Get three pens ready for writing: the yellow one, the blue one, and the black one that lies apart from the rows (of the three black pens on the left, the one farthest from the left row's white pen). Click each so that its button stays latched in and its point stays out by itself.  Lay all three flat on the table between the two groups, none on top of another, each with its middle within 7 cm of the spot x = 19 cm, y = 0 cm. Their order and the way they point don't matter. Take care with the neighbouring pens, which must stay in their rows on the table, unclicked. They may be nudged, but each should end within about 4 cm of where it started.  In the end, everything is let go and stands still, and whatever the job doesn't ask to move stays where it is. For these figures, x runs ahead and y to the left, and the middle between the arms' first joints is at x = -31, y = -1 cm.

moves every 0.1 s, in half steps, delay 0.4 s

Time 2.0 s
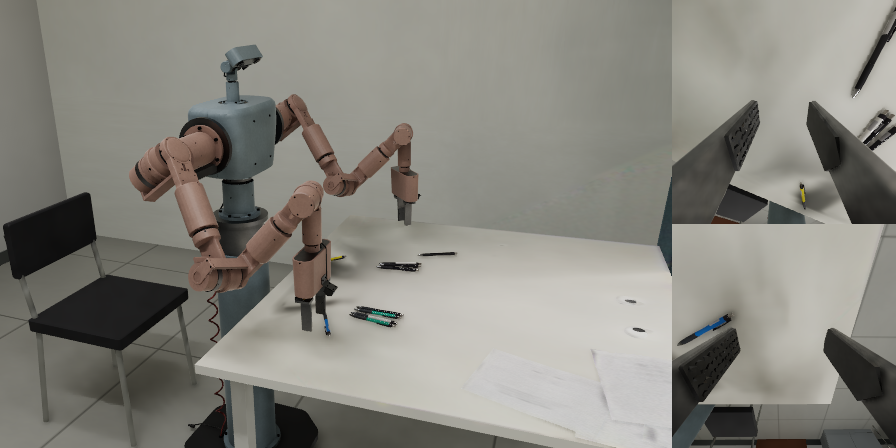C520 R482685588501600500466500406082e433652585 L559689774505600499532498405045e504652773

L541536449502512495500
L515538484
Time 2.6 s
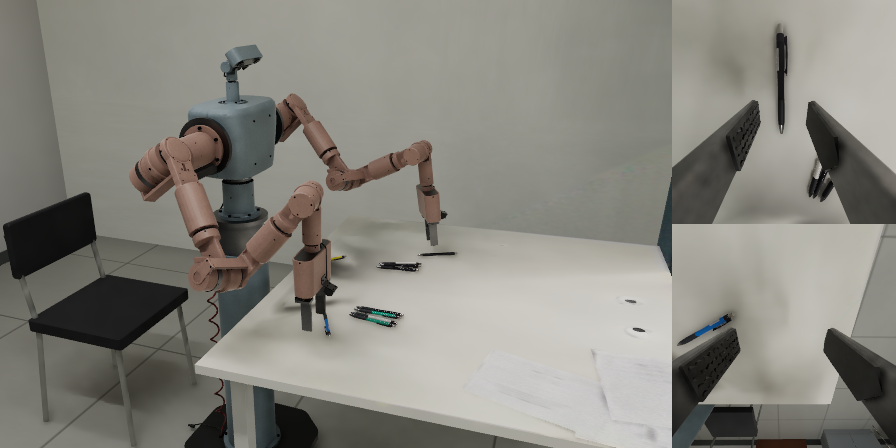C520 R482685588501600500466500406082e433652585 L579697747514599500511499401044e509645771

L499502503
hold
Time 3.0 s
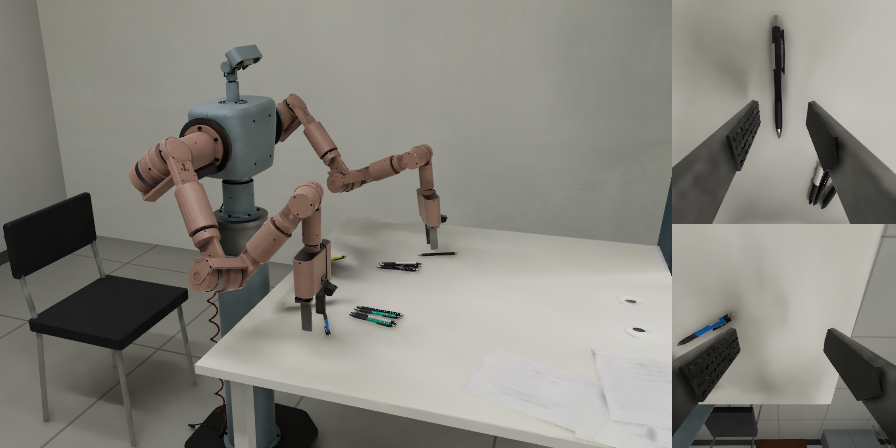C520 R482685588501600500466500406082e433652585 L579699747514599500511499401044e510646774

hold
L508512504500498500482
L515522507500496500482
L517534511500494500493
L519544510e514508533
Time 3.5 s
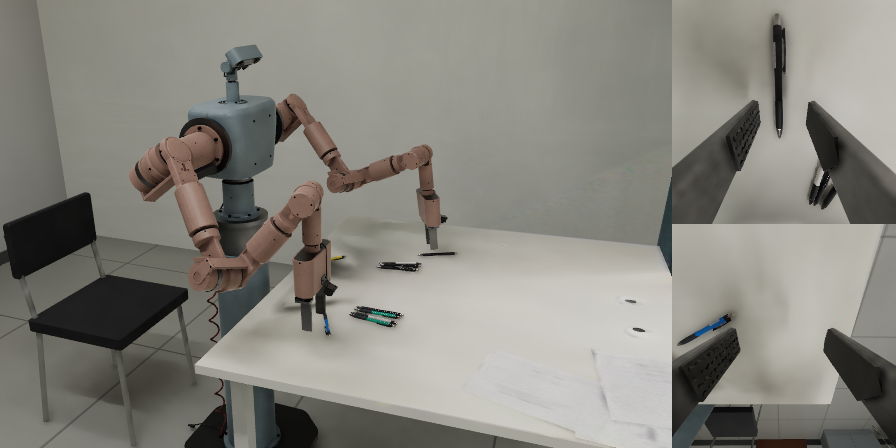C520 R482685588501600500466500406082e433652585 L579699747513599500511499401044e510646774

L511534507e514506533
L502520506
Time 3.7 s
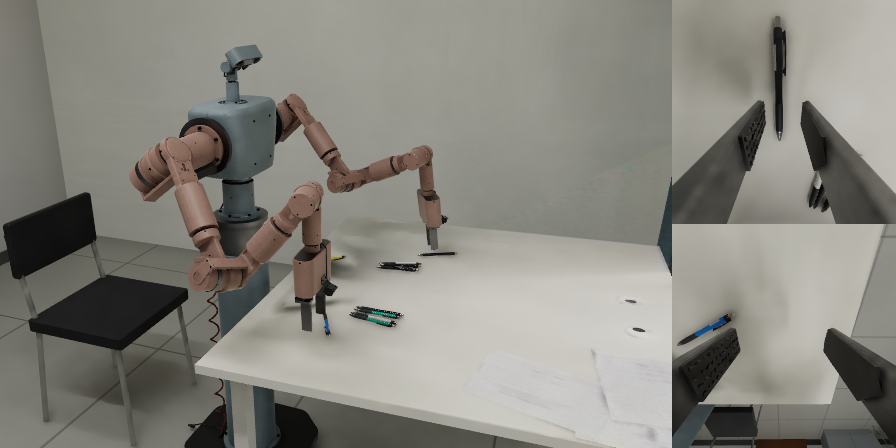C520 R482685588501600500466500406082e433652585 L580701747514599501512499401031e510647774

L501512502
L500508500
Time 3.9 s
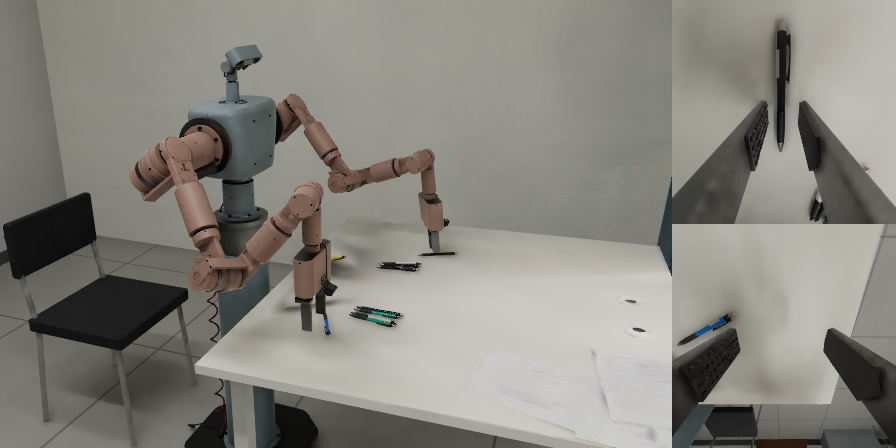C520 R482685588501600500466500406082e433652585 L582704748514599500514498401028e511647776

Le509500518
L501500502e512500521
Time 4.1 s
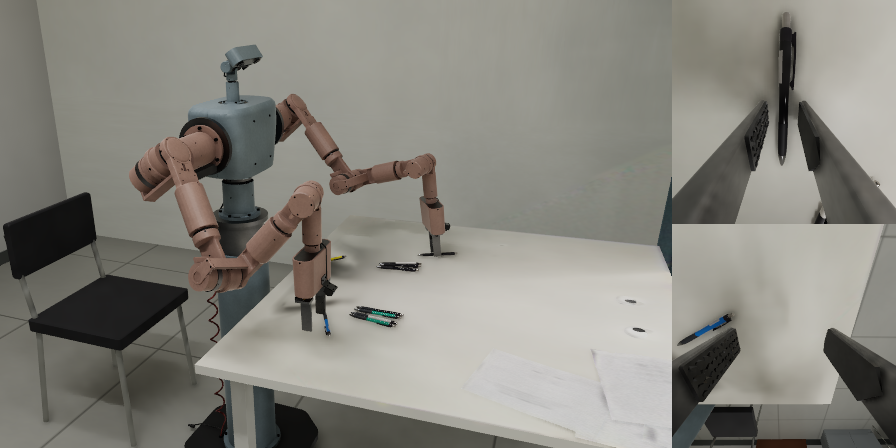C520 R482685588501600500466500406082e433652585 L583708749514599501515499401028e512648779

hold
hold
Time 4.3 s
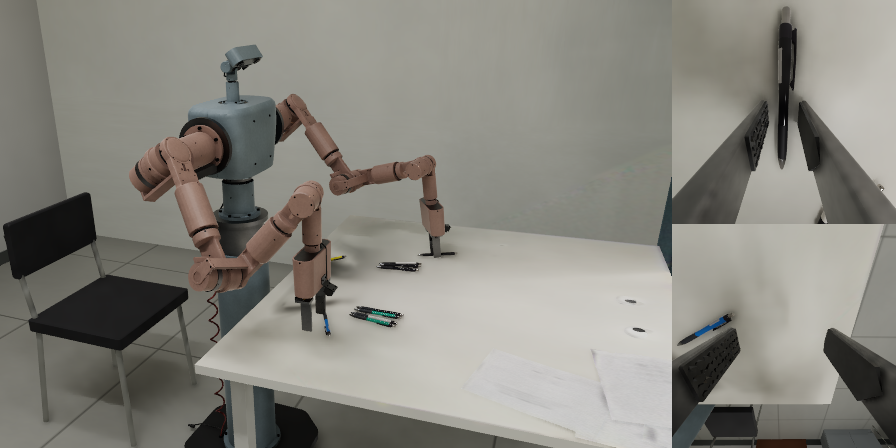C520 R482685588501600500466500406082e433652585 L583709749514599501514499401027e512648780

hold
hold
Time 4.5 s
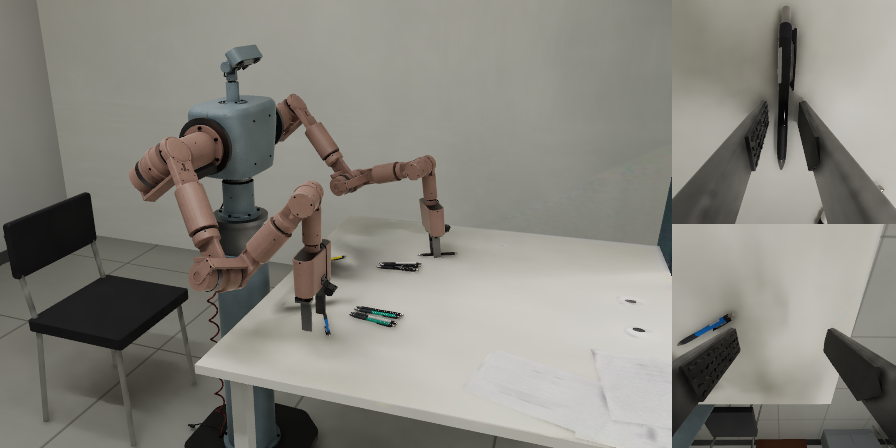C520 R482685588501600500466500406082e433652585 L583709749514599501515499401027e513648781

hold
L500500500500498500473
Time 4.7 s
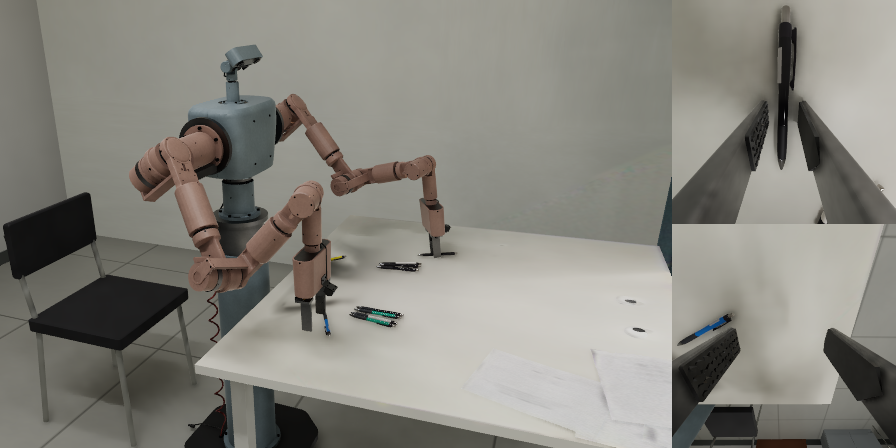C520 R482685588501600500466500406082e433652585 L583709749514599501515499401027e514648782

L500500500502498499473
L500502506502498499493
